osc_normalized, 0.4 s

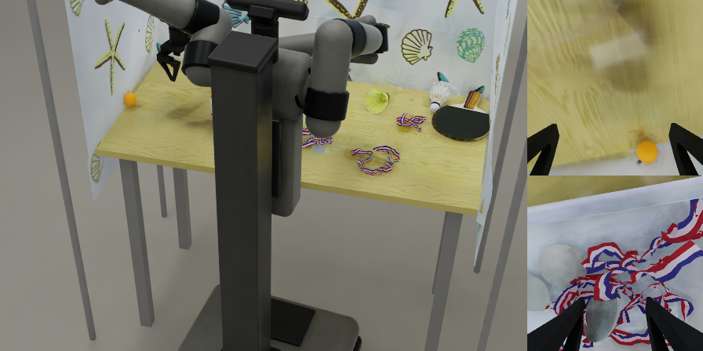R 328 170 35, 0 0 -100, 39 92 0, 49. L 319 353 134, 0 0 -100, -98 18 0, 89. Base. Camera -1504 -576 1332, 74 28 -61, 35 -94 0

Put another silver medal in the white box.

[-0.043, -0.095, 0.122, 0.026, -0.003, 0.117, -0.10, 0.000, 0.000, 0.000, 0.000, 0.000, 0.000, -0.98, 0.000, 0.000, 0.000]
